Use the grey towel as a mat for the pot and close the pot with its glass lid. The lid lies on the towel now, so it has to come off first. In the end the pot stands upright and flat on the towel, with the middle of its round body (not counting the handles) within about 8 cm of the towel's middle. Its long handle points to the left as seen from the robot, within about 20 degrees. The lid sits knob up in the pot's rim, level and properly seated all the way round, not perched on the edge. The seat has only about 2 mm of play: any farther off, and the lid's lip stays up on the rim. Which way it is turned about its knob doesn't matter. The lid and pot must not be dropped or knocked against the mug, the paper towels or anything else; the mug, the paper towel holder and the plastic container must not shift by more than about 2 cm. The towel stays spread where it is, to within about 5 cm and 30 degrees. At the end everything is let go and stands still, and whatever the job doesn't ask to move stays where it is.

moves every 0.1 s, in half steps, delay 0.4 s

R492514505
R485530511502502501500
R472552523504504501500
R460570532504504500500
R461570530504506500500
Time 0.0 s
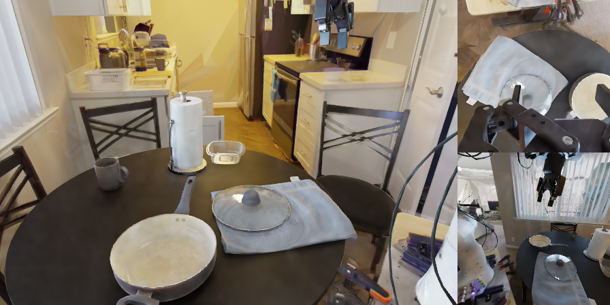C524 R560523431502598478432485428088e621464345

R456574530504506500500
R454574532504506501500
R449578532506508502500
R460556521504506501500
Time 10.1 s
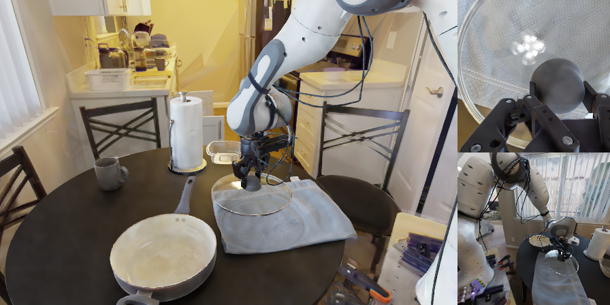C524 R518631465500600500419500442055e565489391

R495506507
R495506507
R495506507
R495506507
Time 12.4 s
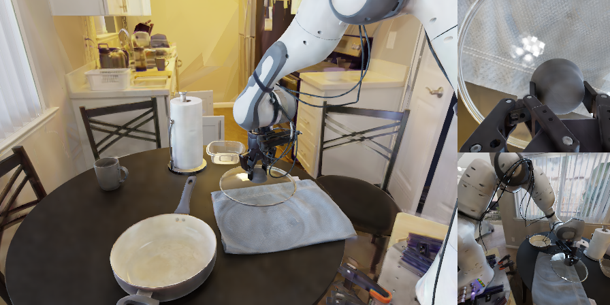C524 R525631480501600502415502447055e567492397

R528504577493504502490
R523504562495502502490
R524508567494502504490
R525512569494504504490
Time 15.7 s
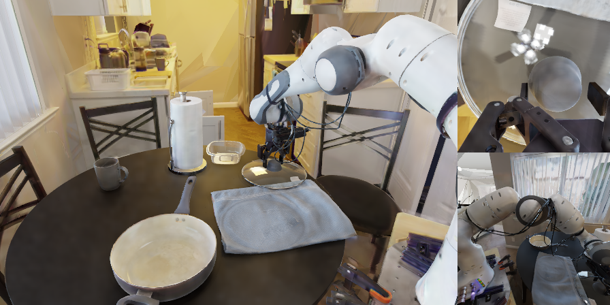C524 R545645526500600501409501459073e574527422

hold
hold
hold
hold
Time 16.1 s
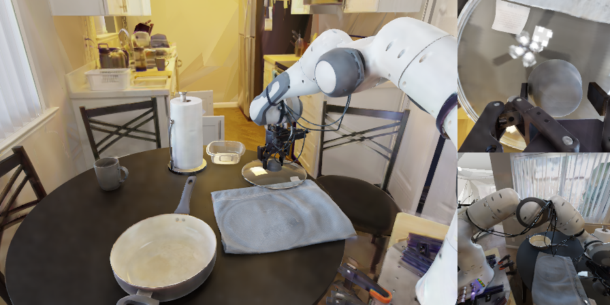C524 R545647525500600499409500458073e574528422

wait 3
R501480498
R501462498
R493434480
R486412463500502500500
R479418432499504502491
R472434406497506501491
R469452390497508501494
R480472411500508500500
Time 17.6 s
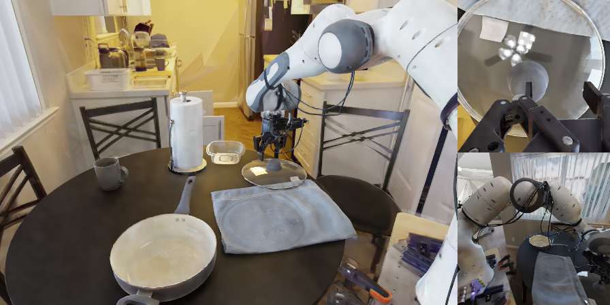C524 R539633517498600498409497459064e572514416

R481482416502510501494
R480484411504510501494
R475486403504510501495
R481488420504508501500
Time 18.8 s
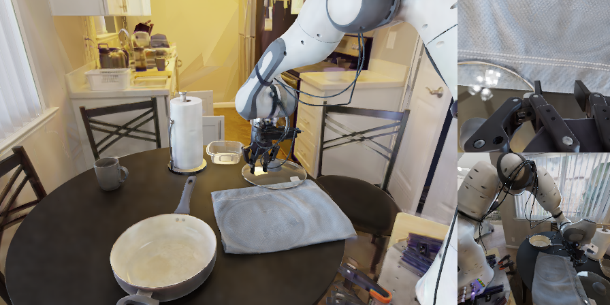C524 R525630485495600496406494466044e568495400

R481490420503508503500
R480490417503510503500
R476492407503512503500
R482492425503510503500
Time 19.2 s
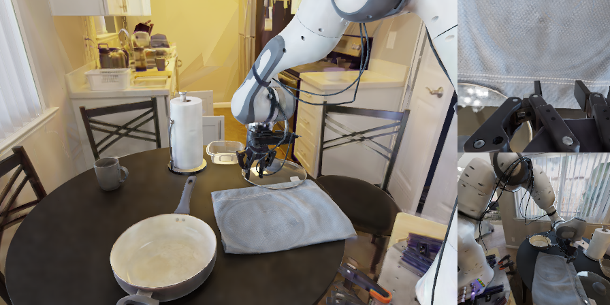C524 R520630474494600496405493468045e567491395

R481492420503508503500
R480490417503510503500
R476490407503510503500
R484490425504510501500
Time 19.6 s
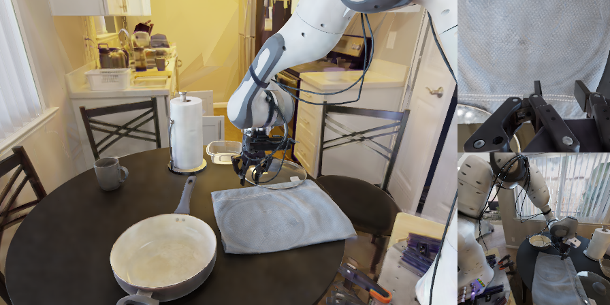C524 R515630464492600496405491471045e566487391

R482490423503510503500
R481490420505510504500
R477492410505510504500
R485492428503508503500
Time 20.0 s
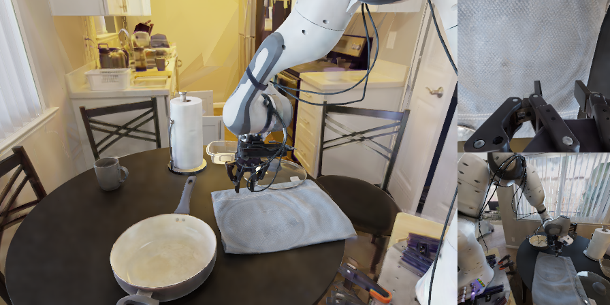C524 R511630453491599495404490473045e566485387

R482492423503508503500
R482490423503510503500
R478490412503512503500
R485492428503510503500
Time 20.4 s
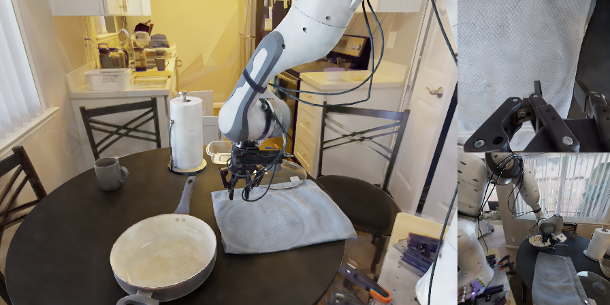C524 R506630442490599496404489475045e565483382

R484492425505508504500
R482492423505510504500
R480492417503510503500
R486492430503508503500
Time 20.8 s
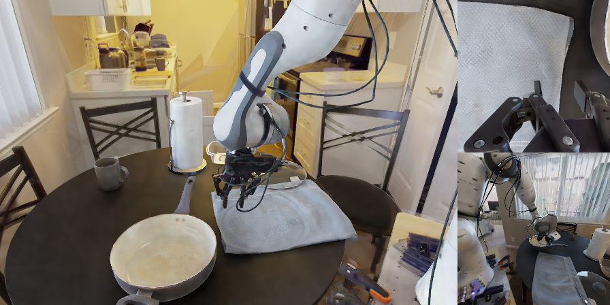C524 R501629432489599495403488478045e564481378

R489490438503508503500
R494490448503508503500
R494492453503508503500
R496492455505508504500
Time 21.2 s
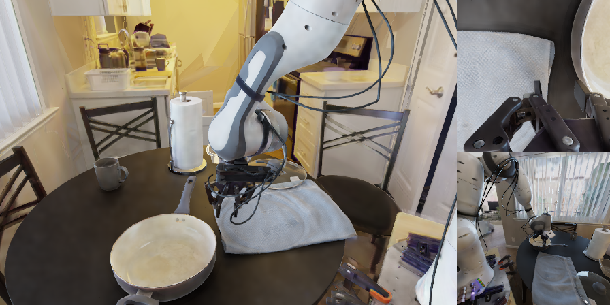C524 R496630421488599496403487480045e564480374

R498492461505508504500
R500492466503506503500
R503492469503506503500
R504492474503506503500
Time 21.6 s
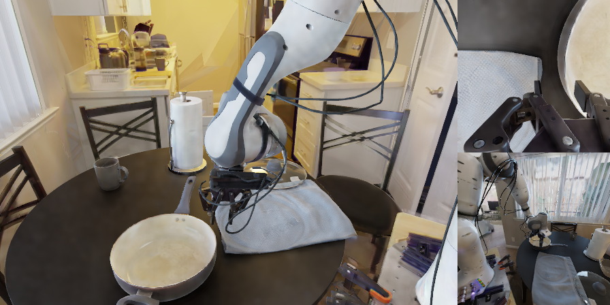C524 R493629414487599495403486482045e563480371

R504492474503506503500
R504492474503506503500
R504492478503506503500
R506492483504506501500
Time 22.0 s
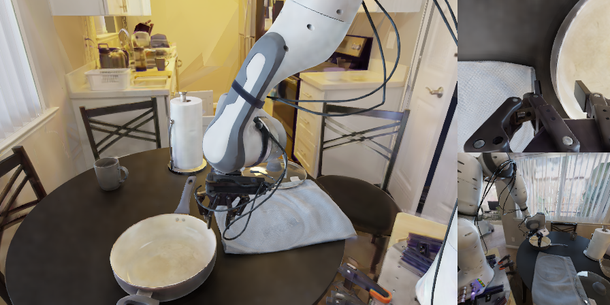C524 R492629410486599496403486483045e563479369

R509492486504504501500
R511492489504504501500
R512492492504504501500
R513492494504504501500
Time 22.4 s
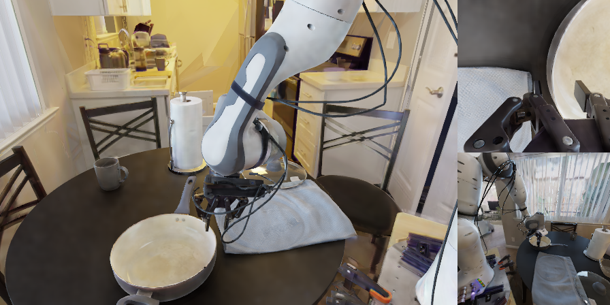C524 R490629407485599496402485484045e562479369

R511494494
R508494495
R505496498
hold
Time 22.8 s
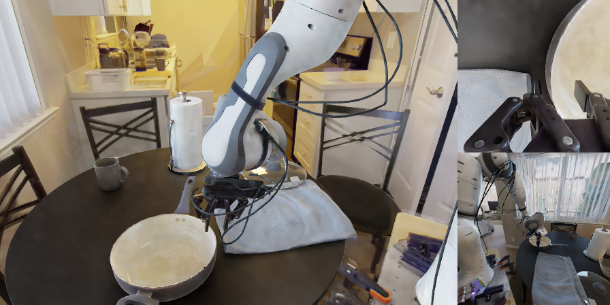C524 R490629407485599496402485484045e563479368

R500500504
R500502504
R499504504
R497504501
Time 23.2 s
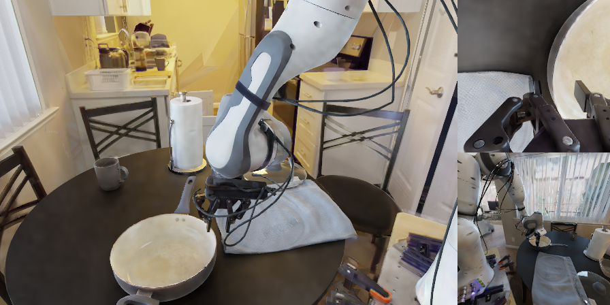C524 R492628405485599497402484485045e564478367

R497504501
R497504501
R497504501
R497504501
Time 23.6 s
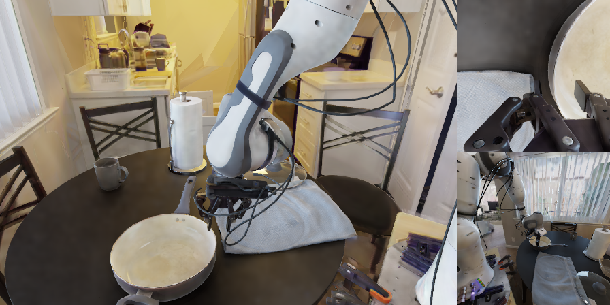C524 R492628406485599497402484486045e564478367

R497504501
R493520502
R489536500
R483560500
R476578501
R475580503
R476576506
R478560507
R480548507
R483534506
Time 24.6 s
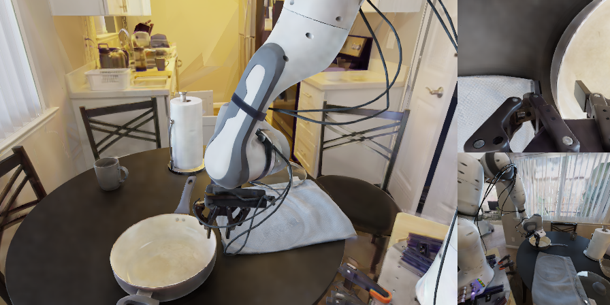C524 R491634405486599498402486485045e560481368

R483526506
R485518505499500504489
R488512504499500504489
R490508503499500504481
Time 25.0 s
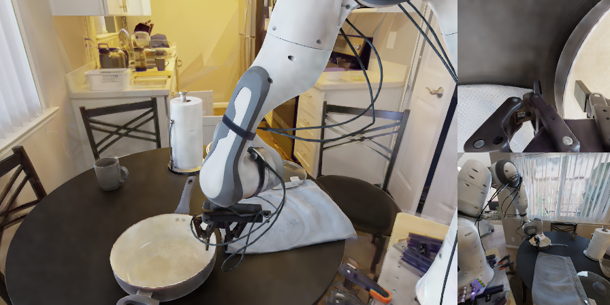C524 R490643405486599498402486485045e554487371

R490508503499500504490
R490506503497500503467
R492506503497500503476
R492504503497500503477
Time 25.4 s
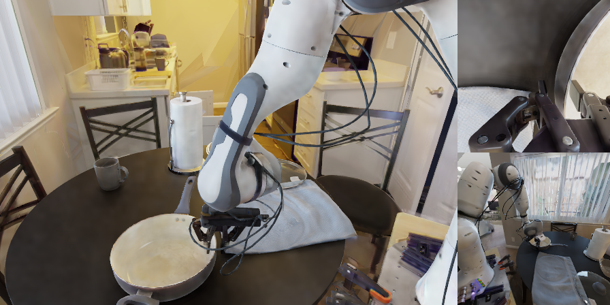C524 R489646405486599499402486485033e552489373

R497504503499500502487
R496502500499500502495
R496502500500500500495
R496502500500500500495
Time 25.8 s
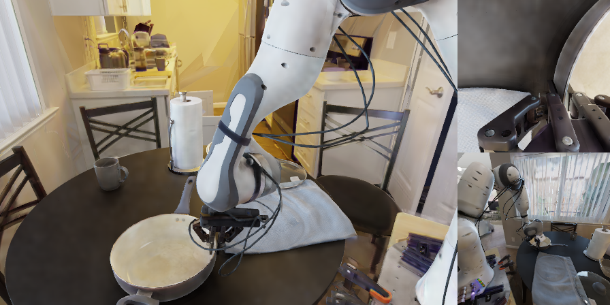C524 R489646405485599498402485485009e552490373

R496502500
R496502500
R496502500
hold
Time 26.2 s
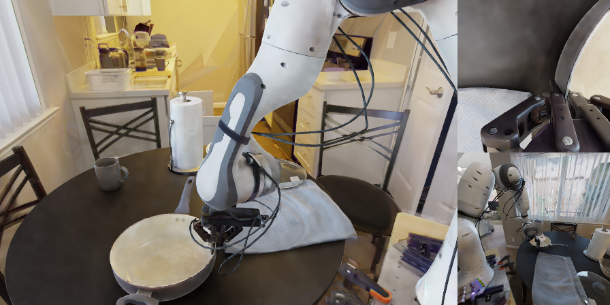C524 R489646406485599497402485485005e552490374

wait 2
R500486500
R501472498
R501446498
R501420498
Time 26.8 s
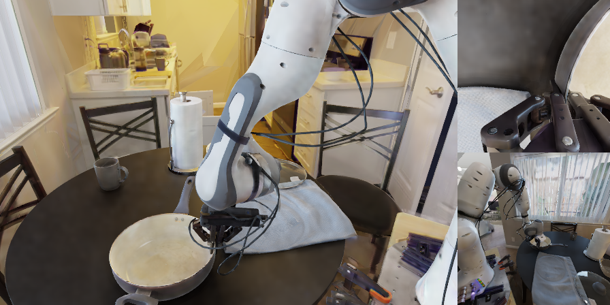C524 R488646406485599497402484485005e552490374

R501406498
R499392497
R499400497
R504416495
R510432495
R515442495
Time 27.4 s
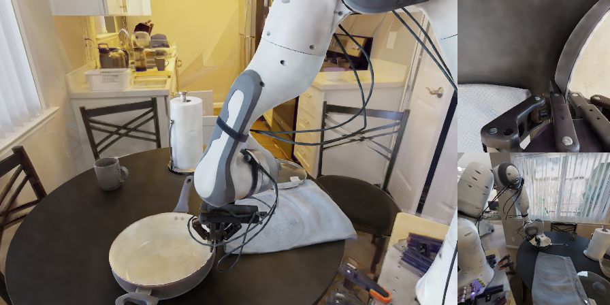C524 R488644406486599497402486485005e552489372

R515446495
R513446494
R508444497
R498446499502502505495
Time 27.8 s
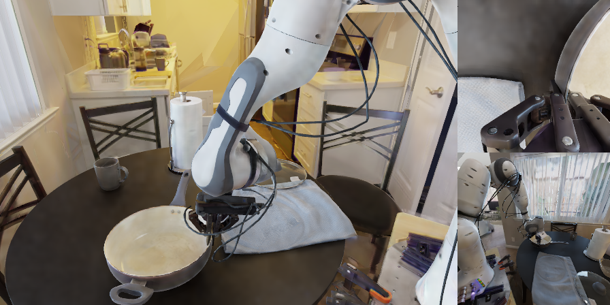C524 R486639406485599497402485485005e555486370

R489450502502500507495
R483460504502500507495
R485476505
R490492505
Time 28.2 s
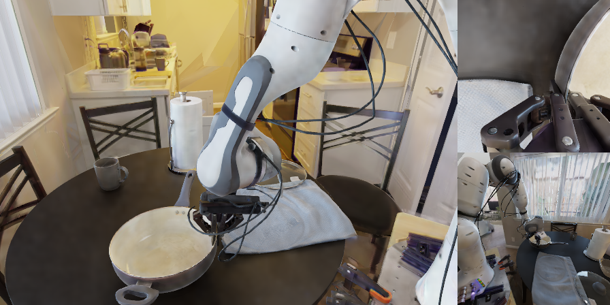C524 R490638405488599497402487485005e556484369

R496504505
R499510504
R499510504
R496510505
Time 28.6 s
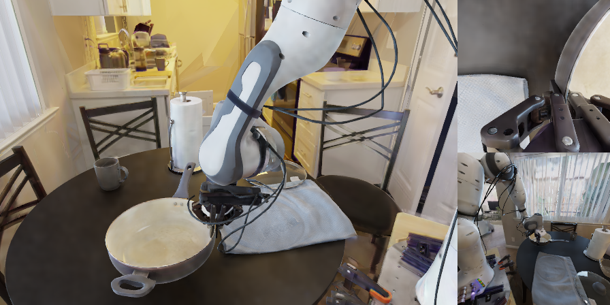C524 R489632405485599497402484485005e560481368

R496508505
R494508504
R493506506
R492504505
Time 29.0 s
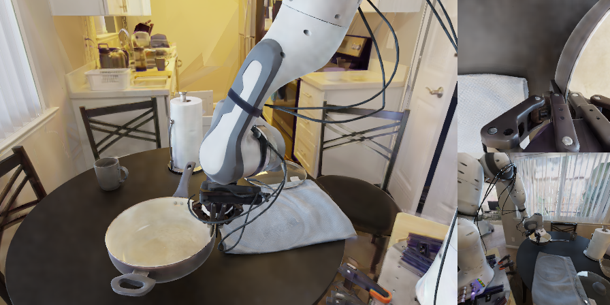C524 R489631405485599497402484485005e560480368

R492502505
R492500503
R495500502
hold
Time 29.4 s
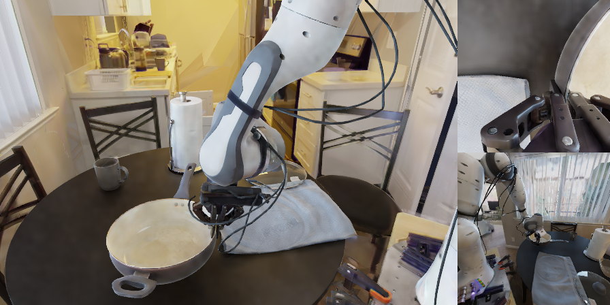C524 R489632405485599497402485485005e560481368

hold
hold
hold
R506500511502494501495
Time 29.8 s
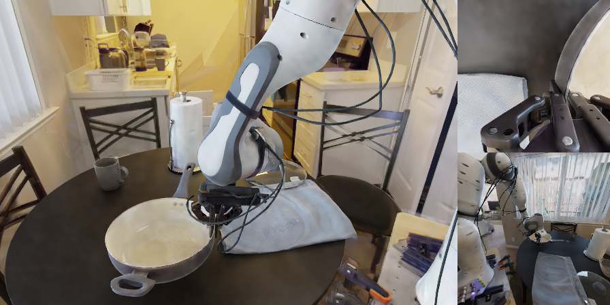C524 R488632406485599497402485486005e559481368

R515500523502486501495
R528500545500474500495
R538500564500464500495
R543500578498456499495
R543500583499452497495
R530500556497462497495
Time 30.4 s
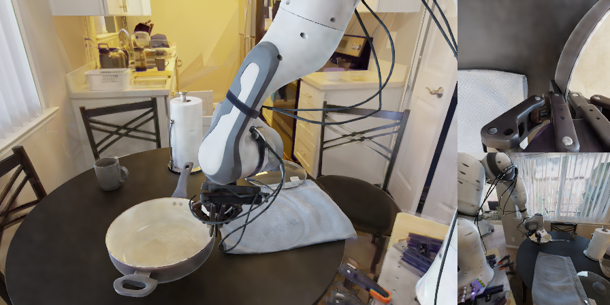C524 R489632407485599497403484481005e560481370

R526500550497460497495
R525502548494456498495
R526502555494448498495
R528504566493446497495
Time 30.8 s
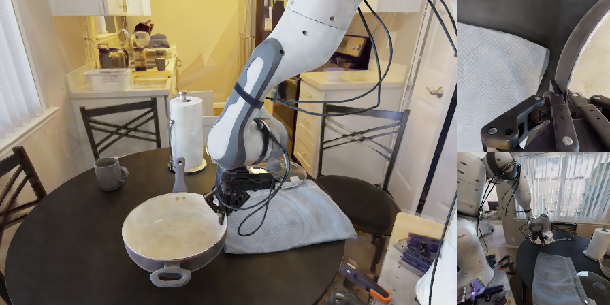C524 R495632420485599496409484461005e563482377

R529504569493444495495
R526506568493444495495
R520506559493444495495
R516508553493444495495
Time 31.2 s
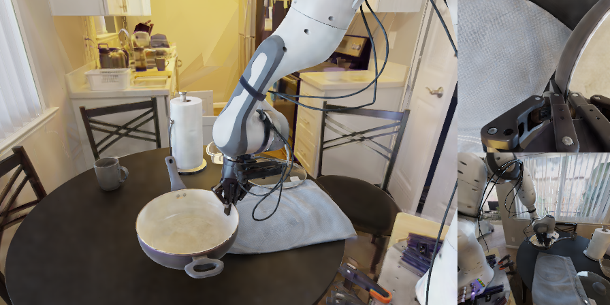C524 R499632430486599494420485441005e566483382

R512508547493444495495
R511510545491442495495
R510510540491442495495
R511510538491444495495
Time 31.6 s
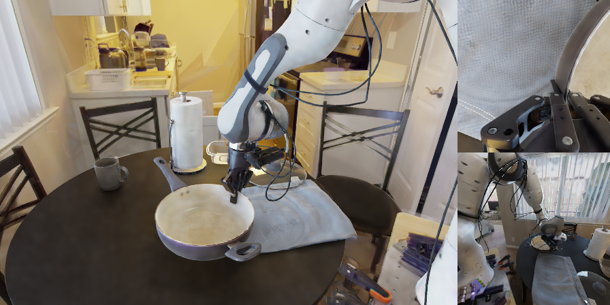C524 R504631444489599491440486421005e568485389

R511510534491444495495
R513510528490444494495
R512510524490444494495
R512512520490444492495
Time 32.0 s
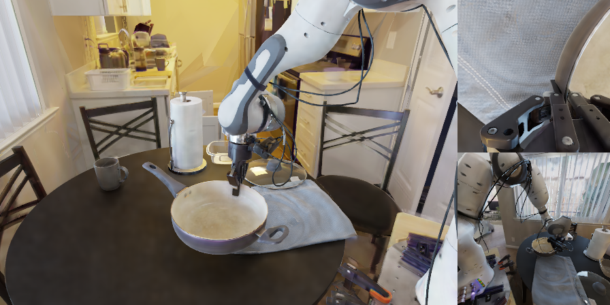C524 R505631453492599490465488407005e569488394

R512512513490444492495
R514512509490442492495
R514512503490442492495
R517512500488442491495
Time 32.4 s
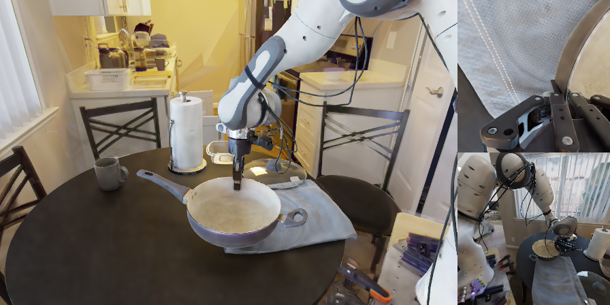C524 R506631461496599489493489401005e569492399

R520512497489444489495
R522512493489444489495
R526514488491444490495
R528516483491444490495
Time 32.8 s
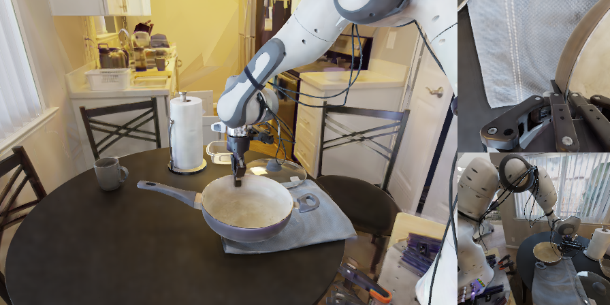C524 R507631467500599490522490403005e569495402

R532518478491444490495
R535520475489444489495
R539522472489448489495
R542524469492450488495
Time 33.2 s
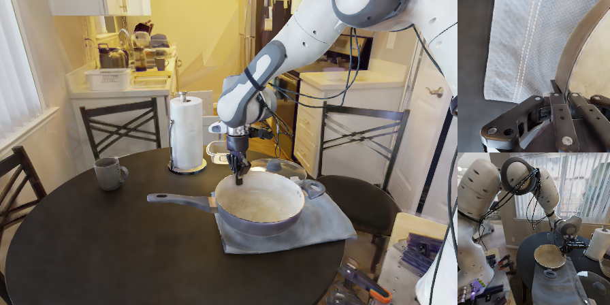C524 R508632469504600491548490413005e570496404

R545528466492454488495
R546530464492456488495
R544538463493460491495
R542542463493466491495
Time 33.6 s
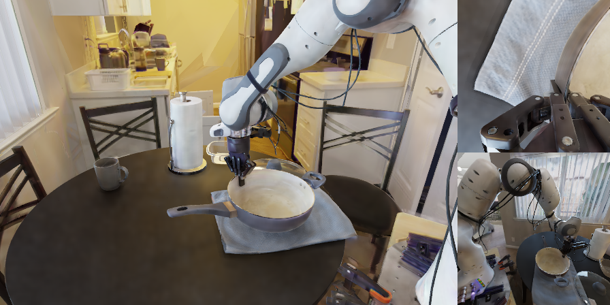C524 R510633470506600493570490429005e571497405

R535536464495476492495
R530536466495484492495
R527532470495490492495
R526532471495492492495
